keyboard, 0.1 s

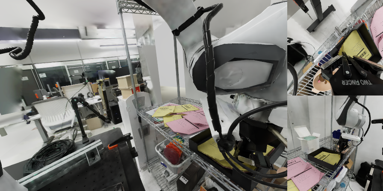R 231 281 236, 2 97 23, 32 -23 92, 2. Camera 342, -4 23 97, 99 16 0

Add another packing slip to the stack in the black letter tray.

> x2
